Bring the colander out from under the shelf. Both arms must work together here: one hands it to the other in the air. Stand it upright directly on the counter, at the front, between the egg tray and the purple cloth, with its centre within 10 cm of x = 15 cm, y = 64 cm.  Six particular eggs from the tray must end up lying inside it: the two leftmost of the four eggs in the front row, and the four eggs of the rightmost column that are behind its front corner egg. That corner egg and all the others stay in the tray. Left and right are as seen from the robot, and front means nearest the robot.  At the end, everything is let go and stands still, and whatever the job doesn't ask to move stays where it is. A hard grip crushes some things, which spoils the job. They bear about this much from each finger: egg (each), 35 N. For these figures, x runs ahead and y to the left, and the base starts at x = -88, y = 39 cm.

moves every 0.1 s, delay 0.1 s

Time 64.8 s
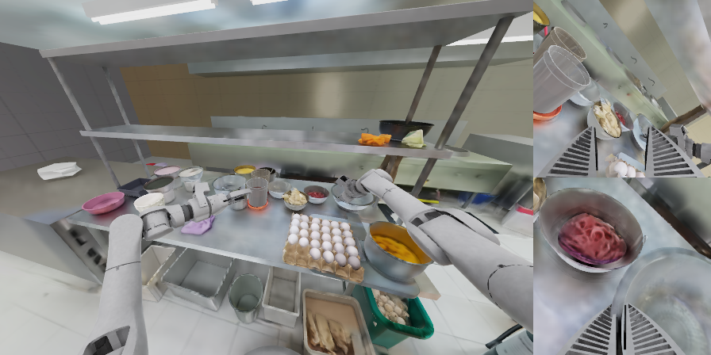C527 R614639445499575566581461545008e593572307 L480596395568519571555423468061e427603261 E500527

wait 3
R501488496 L504499501498501503500
R502475493 L508499502497503506500
R504468471500493499493 L510497502497504509500e477484517
R503466451500486499493 L509497503497503510500
R508471436499484498493 L506497505497502510500
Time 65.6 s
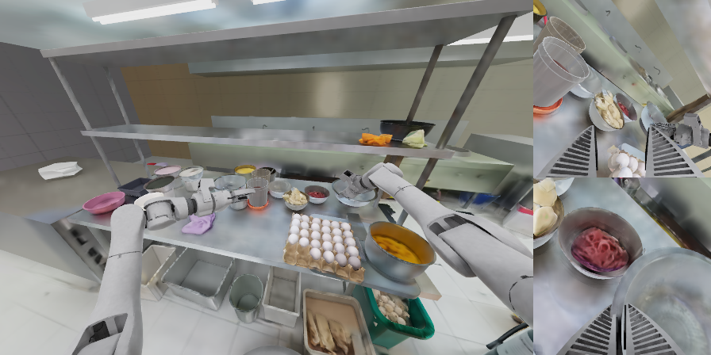C527 R612627438493574566578462551008e603573300 L484596395569528567560426469061e423599266 E500527

R507474431499483498493 L510495504497503510500e482479523
R500477431499481498493 L508496504497503510500e481476524
R494480431499479497493 L505495506497502510500
R478485435498475497493 L507494506497502510500
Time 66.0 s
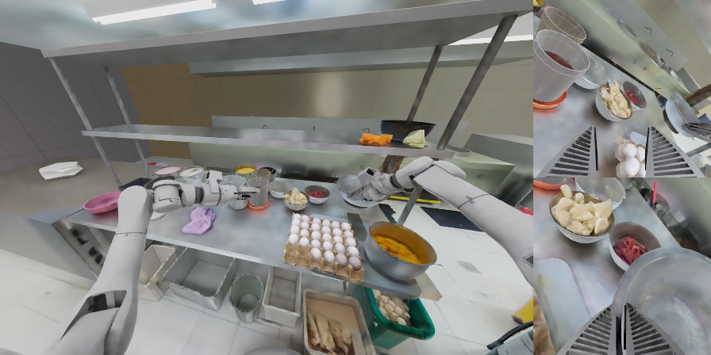C527 R612613412476574563562462569008e624571278 L489596396567541562568433470061e416591274 E500527

R466491438498473497493 L509493505497503510500e481466525
R452495449499472498493 L508493505497503510500e477461523
R442502457498471498493 L500493509498501510500
R434500469499472500493 L503491508498502510500
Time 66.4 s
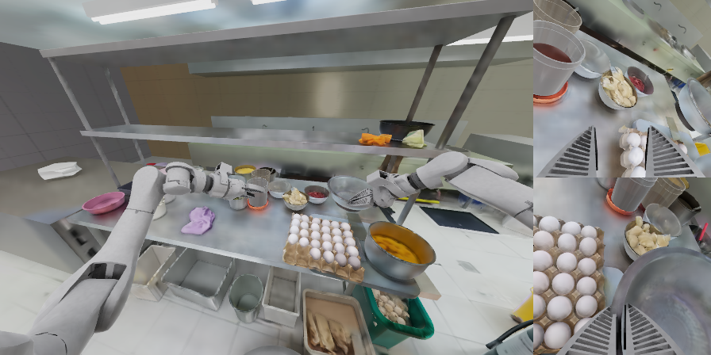C527 R596608389455575548530462587008e632566267 L495595396563554556576442470061e410579284 E500527

R431495479501472501493 L508491506497503509500e490458526
R430493483502472500493 L508489507498502509500e491455525
R430491485502473500493e489495532 L503488510498501510500
R434491487502475501493e494484531 L506488509498502510500
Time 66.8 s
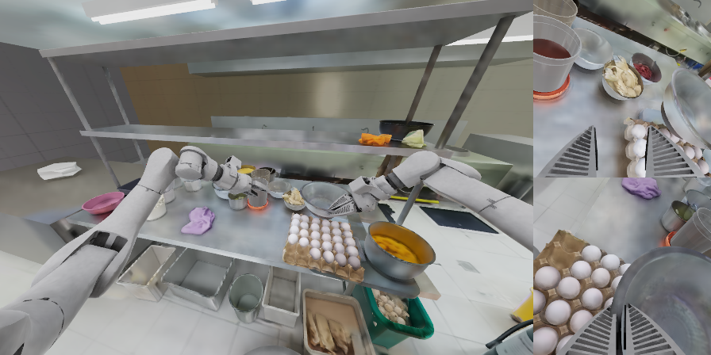C527 R567610376440576524492465593008e627569275 L499595397558565549582451470061e408565294 E500527

R443483492504477501493 L508487508498503509500
R459483498504484501493 L510488506498503507500e504458521
R469485500503489501493 L508488506499503507500e504458517
R484492501502494500493 L500486508501500504500
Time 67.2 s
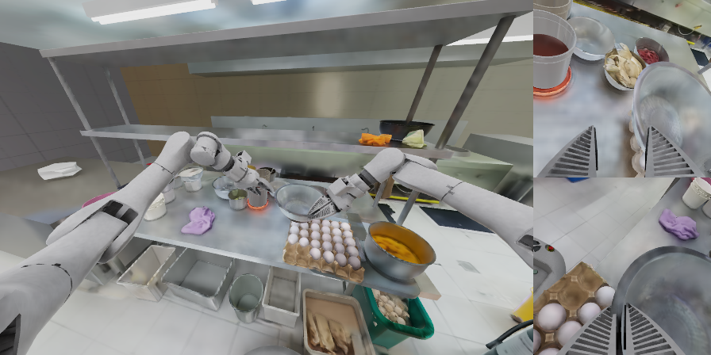C527 R546609370435576507466463587007e624564285 L503595398551575543586460468061e411552304 E500527

R494493503 L500489505
R498497502 L500497501
L501498500
L501498500
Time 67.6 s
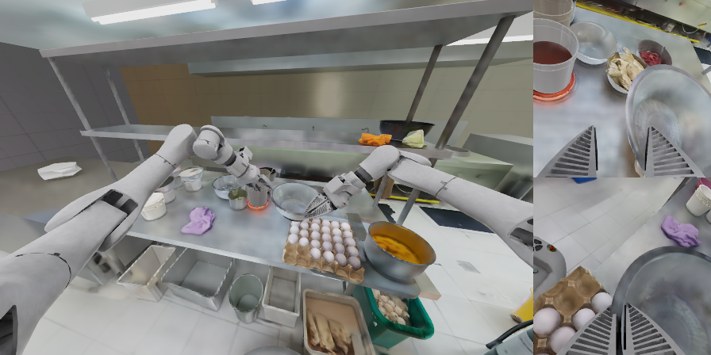C527 R544607371435576506463462585007e624563287 L503592400549576544587462468061e412546306 E500527

L501498499
hold
hold
hold
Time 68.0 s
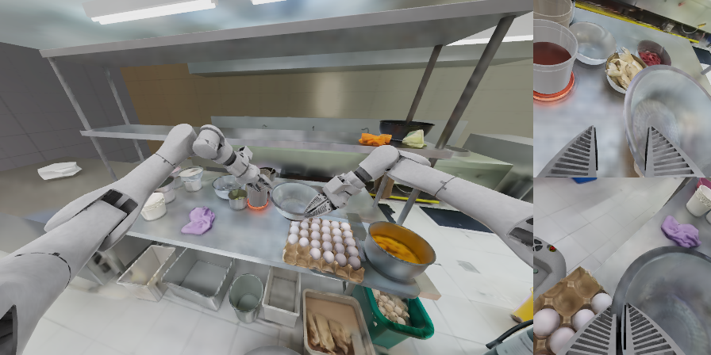C527 R544607371435576506463462585007e624563287 L503592400549576544587462468061e412547306 E500527

hold
L510506507502500501500
L519513513503500501500
L527521515503501501500
L528526518502501501500e516496511
L523524514e511490509
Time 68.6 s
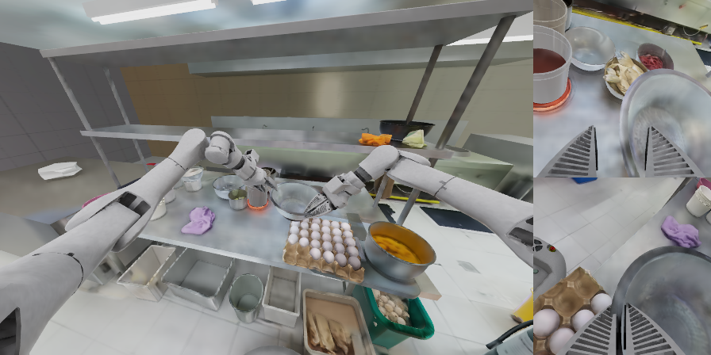C527 R544607371435576506463462585007e623563287 L511599405548575546587466466061e417549308 E500527

L510511517
L504505510501499500460
L503502502500500500460
L500500502501500500461
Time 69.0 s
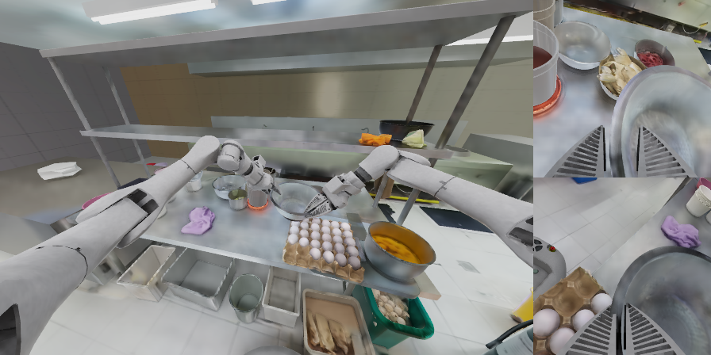C527 R544607371435576506463462585007e623563287 L516604409548575546587466465028e420547311 E500527

L499500502501499500484
L500500500500500500489
L500500500500500500490
L500500500500500500490
